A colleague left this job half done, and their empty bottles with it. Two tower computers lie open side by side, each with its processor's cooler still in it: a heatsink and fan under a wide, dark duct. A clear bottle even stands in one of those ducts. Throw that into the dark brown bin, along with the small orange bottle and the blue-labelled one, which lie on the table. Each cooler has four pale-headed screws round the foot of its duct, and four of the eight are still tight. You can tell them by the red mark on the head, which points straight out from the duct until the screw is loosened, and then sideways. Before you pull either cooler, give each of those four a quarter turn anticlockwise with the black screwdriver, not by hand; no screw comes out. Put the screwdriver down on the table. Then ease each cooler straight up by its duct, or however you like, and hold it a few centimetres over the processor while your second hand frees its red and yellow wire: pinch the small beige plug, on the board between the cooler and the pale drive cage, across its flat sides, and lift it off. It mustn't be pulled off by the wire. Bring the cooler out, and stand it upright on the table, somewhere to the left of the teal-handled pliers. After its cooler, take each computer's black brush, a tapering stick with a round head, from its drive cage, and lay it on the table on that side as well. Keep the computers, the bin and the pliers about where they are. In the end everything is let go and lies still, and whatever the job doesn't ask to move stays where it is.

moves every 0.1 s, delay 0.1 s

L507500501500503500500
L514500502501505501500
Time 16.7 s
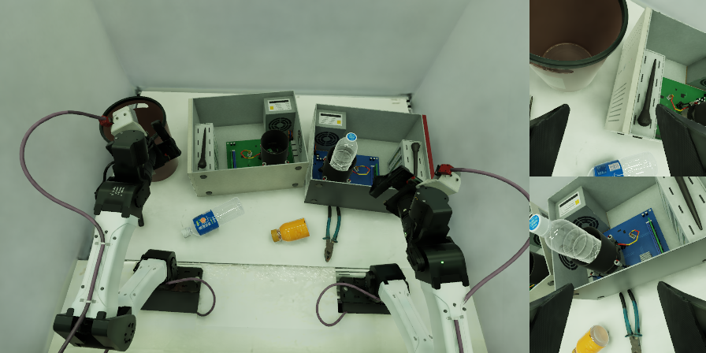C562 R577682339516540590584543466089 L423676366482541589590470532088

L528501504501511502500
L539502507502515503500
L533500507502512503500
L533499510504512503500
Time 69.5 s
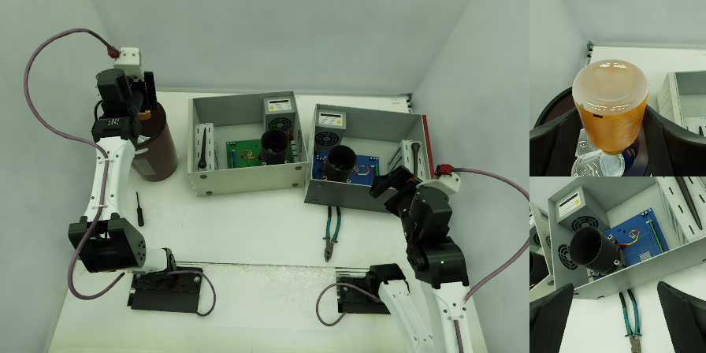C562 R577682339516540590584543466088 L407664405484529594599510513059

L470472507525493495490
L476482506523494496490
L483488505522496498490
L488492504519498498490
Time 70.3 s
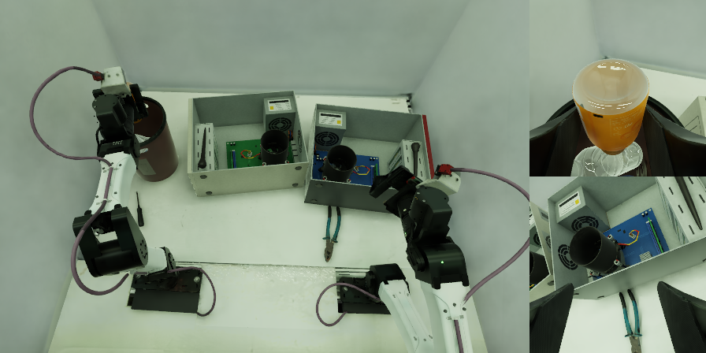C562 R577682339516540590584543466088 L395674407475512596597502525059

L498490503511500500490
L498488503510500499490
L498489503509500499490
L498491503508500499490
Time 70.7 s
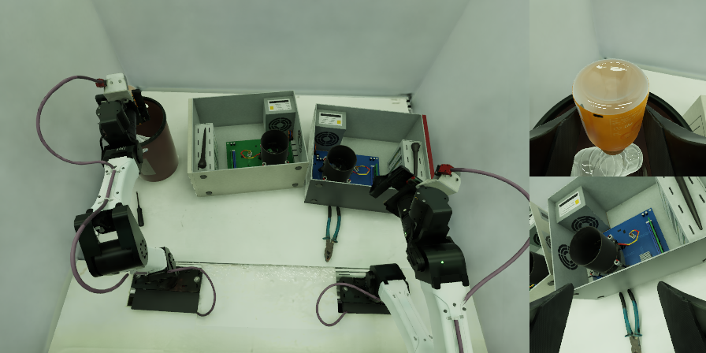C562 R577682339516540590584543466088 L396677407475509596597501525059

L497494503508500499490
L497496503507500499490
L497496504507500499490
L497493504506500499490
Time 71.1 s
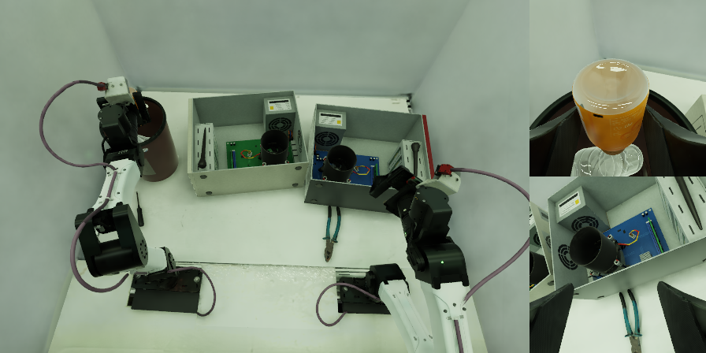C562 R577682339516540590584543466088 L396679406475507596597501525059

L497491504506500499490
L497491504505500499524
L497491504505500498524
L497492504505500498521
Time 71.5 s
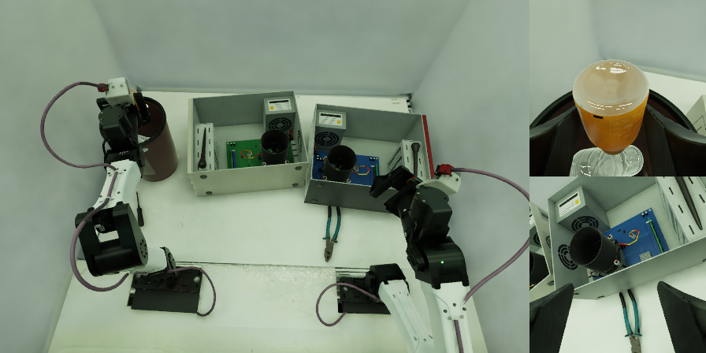C562 R577682339516540590584543466088 L396679407475506596597501525071

L497492504505500498500
L498493503504500499500
L499495502503501499500
L500496501
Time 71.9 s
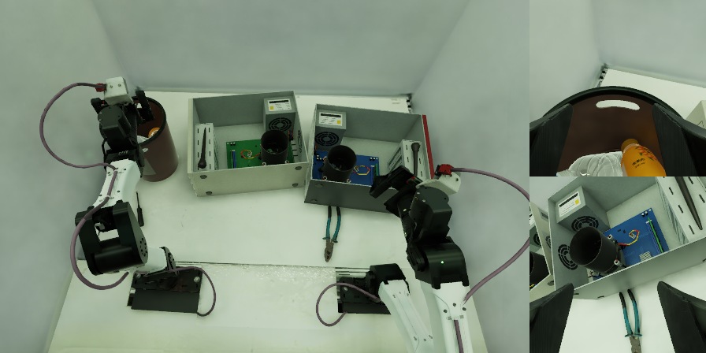C562 R577682339516540590584543466088 L395677407474503597597500526082

L500498501
hold
hold
hold
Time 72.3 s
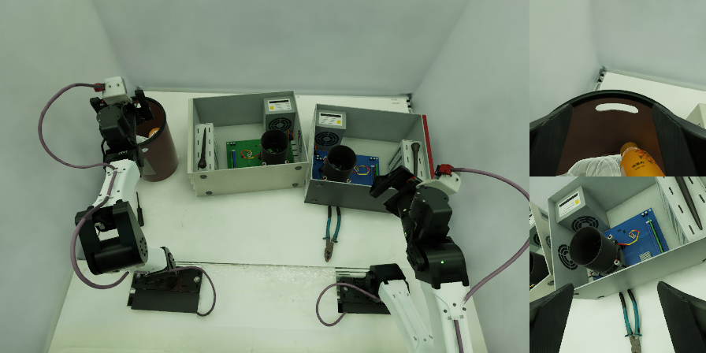C562 R577682339516540590584543466088 L395677408475502597597498525082

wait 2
L501495497
L501490494
L503478487
L504466480500499499500
L503458473501497496500
L502455469502495492500
L497474469500491486500
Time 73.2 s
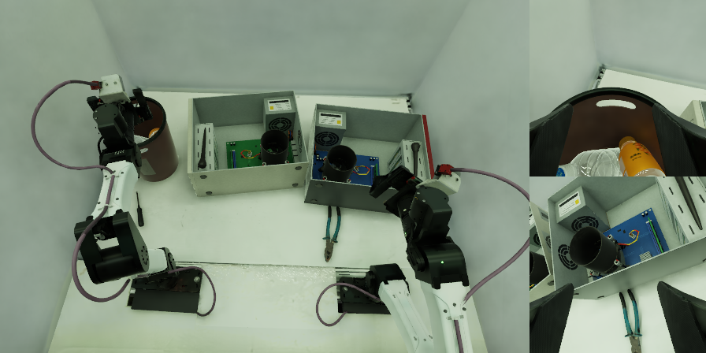C562 R577682339516540590584543466088 L396671404475503597597497525082

L492495470496488480500
L487510472495485476500
L485513472495484474500
L486507471497483474500
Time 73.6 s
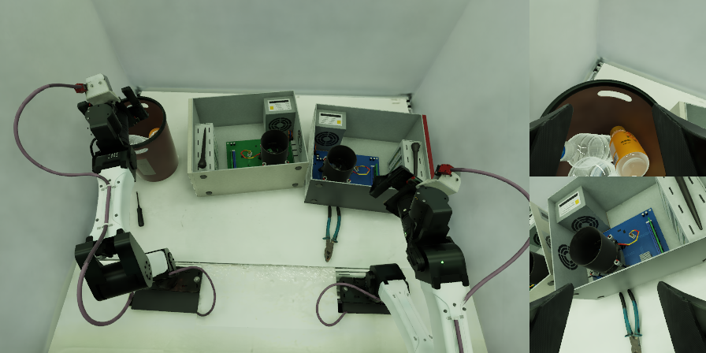C562 R577682339516540590584543466088 L395669397469510594593481533082

L487500470498483474500
L488494469499482475469
L488490469500482475469
L489491468500482475478
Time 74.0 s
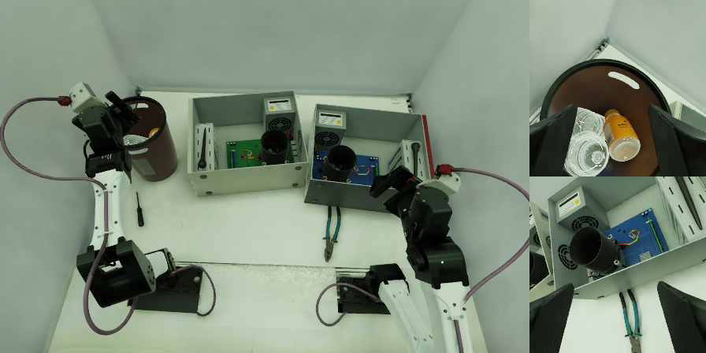C562 R577682339516540590584543466088 L391672390459522589580461546062

L490493467499482475500
L492495467499481475500
L493496467499481475500
L495498466499481475500
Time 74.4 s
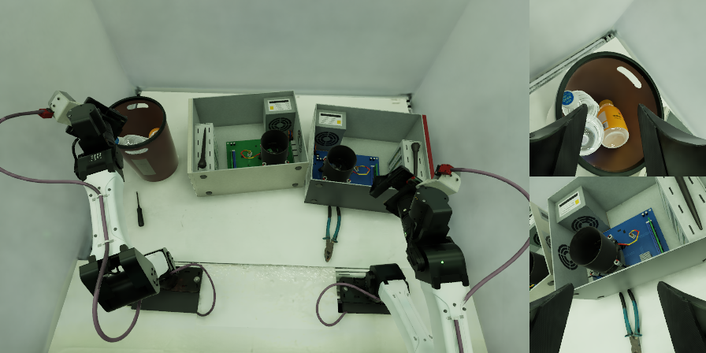C562 R577682339516540590584543466088 L388670383452532582560444557051

L495499465498481476500
L497502465498480476500
L500504465498480476500
L502508465498480476500
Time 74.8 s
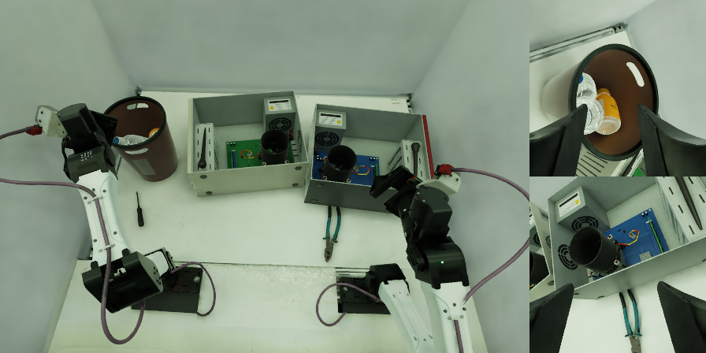C562 R577682339516540590584543466088 L386671376449545573535433565051

L502510465497480477500
L503512466497480477500
L504513467497480477500
L504516468497480477500
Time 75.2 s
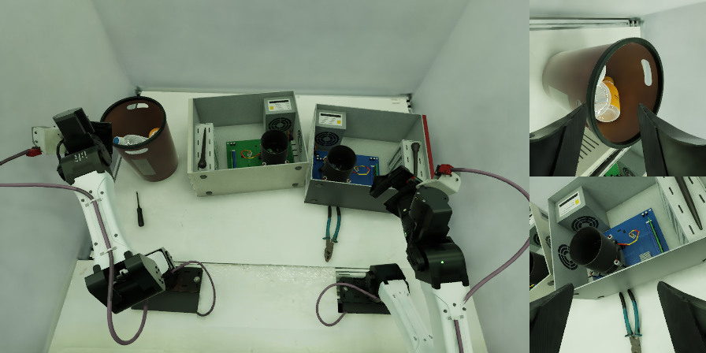C562 R577682339516540590584543466088 L387675369449558564507429570051

L505518469496480477500
L506519471497481477500
L508521473496481477500
L507525475496482477500
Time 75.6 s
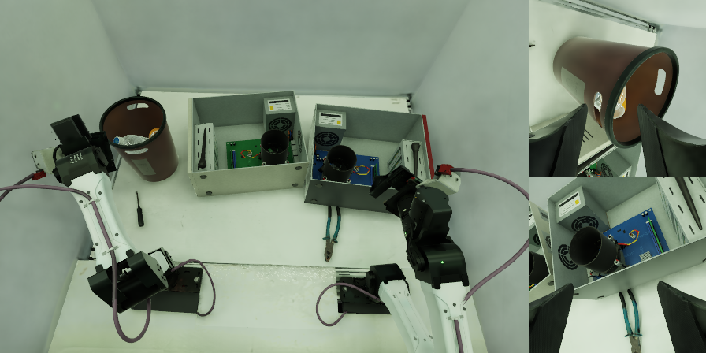C562 R577682339516540590584543466088 L387681362452571553478433571051

L507530476495482477500
L506536476494482476500
L507544475492482475500
L508549475490483474500
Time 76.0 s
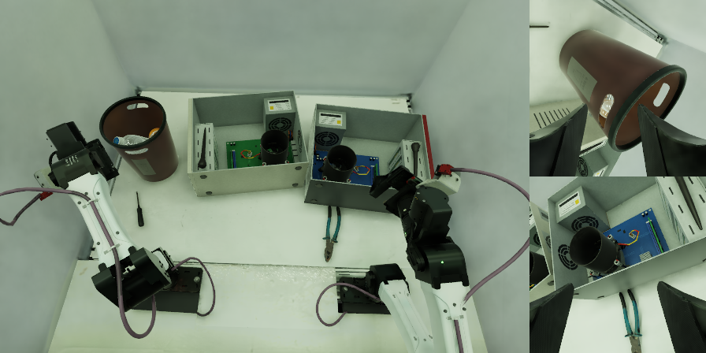C562 R577682339516540590584543466088 L386687358458579545453439564051

L508550474490483474500
L509550474490483474500
L511551473490483474500
L513551473490483475500
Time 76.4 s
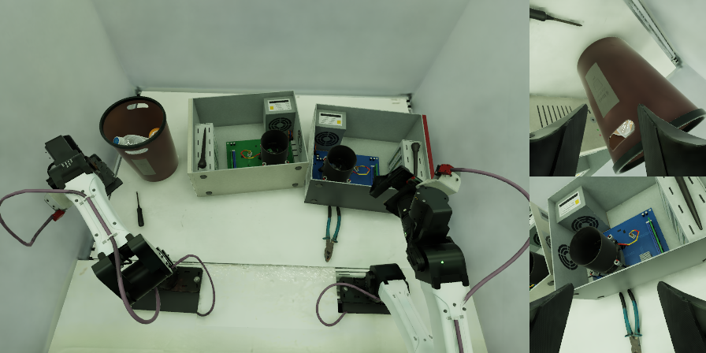C562 R577682339516540590584543466088 L386700352470589534431456557051

L515552473490483475500
L515539478492488481500
L516538479493488482500
L516538480493487483500
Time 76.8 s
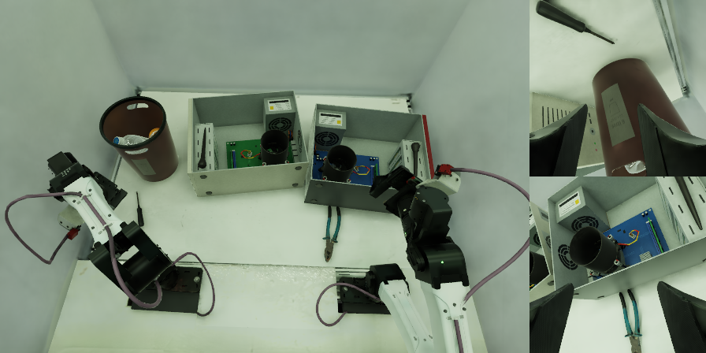C562 R577682339516540590584543466088 L387713347484596525415474547051

L515536481493488485500
L515535483493488486500
L513530486495490489500
L513528486495491490500
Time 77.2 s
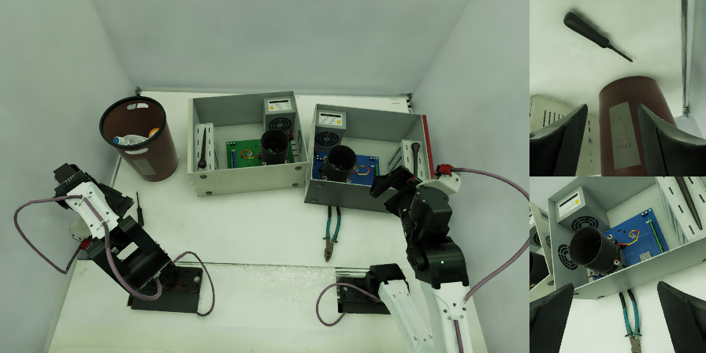C562 R577682339516540590584543466088 L390722343493598520408486537051

L512525486495492491500
L511521488495493492500
L510516489496495493500
L510515489496496493500
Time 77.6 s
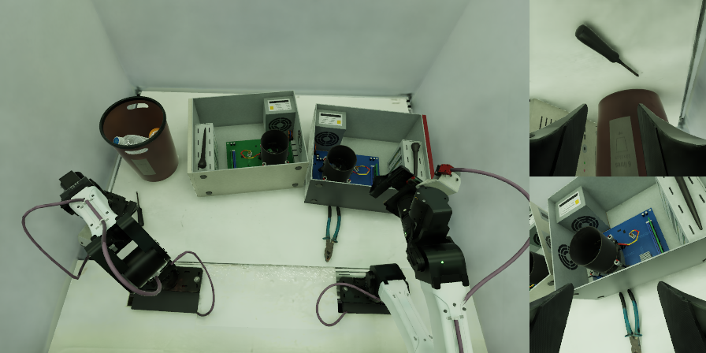C562 R577682339516540590584543466088 L391728341497598518405491530051

L511514488496497493500
L512515488495497493500
L513516488495497493500
L513516488495497493500
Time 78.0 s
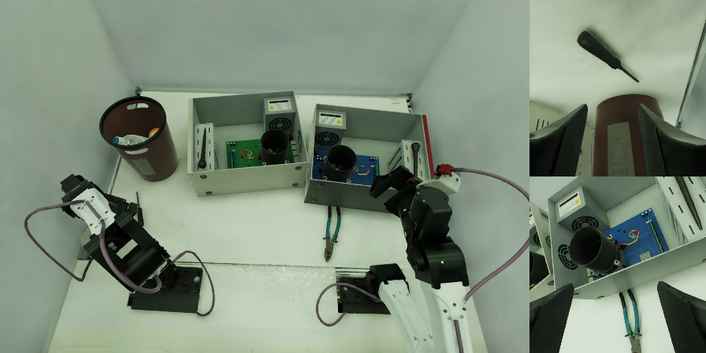C562 R577682339516540590584543466088 L391730341498598518404493527051

L513514488495498494500
L512510489495499494500
L511507490495499495500
L511506490495499495500
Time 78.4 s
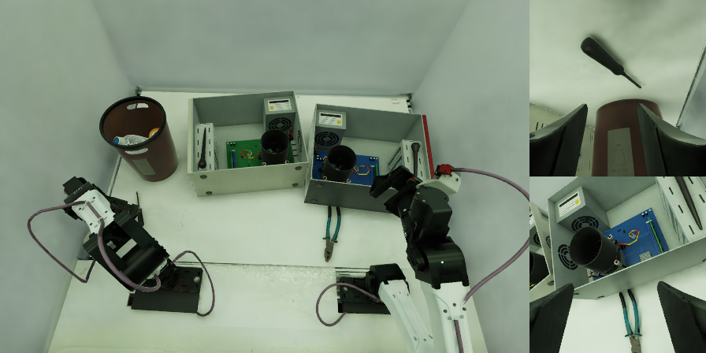C562 R577682339516540590584543466088 L392733340499598518404494526051

L511506490495500495500
L511506489495500495500
L511506490496500496500
L510505491496500496500
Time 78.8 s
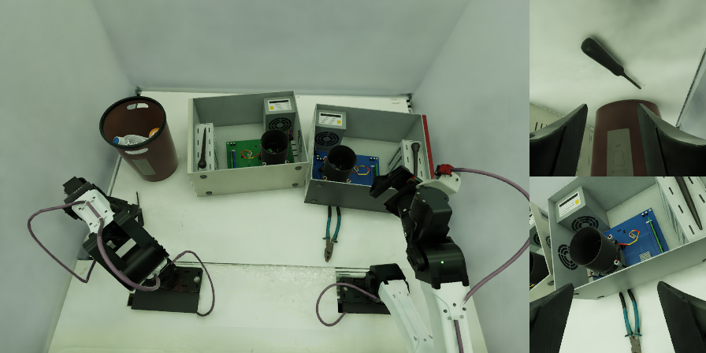C562 R577682339516540590584543466088 L392733340500598517403495525051

L508504493497500497500
L504500496
L501500498
hold
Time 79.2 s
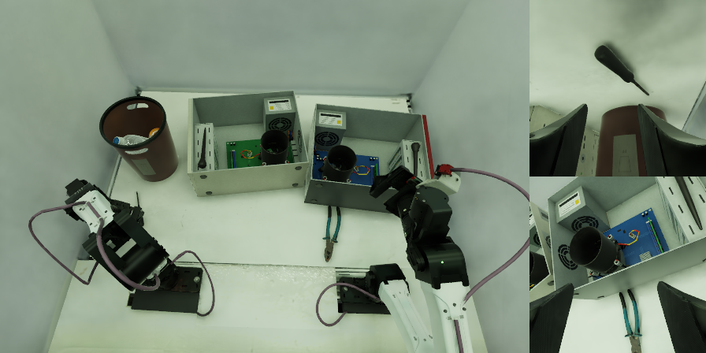C562 R577682339516540590584543466088 L394734338503599514403499525051

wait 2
L500504501
L500509501
L501519501500501501500
L499526504
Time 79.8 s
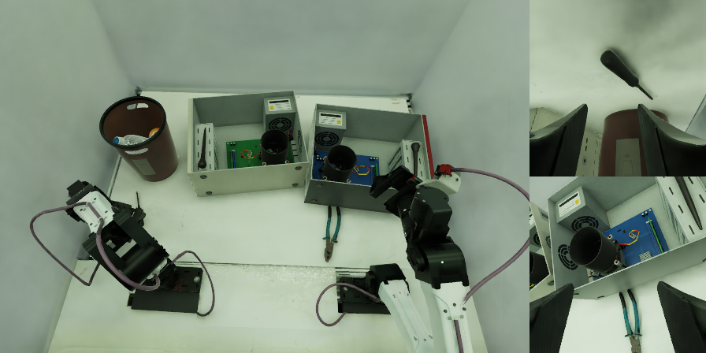C562 R577682339516540590584543466088 L396736337504599513403501525051

L497530506502502502500
L495531508502502502500
L492525510503501504500
L491519511504502504500
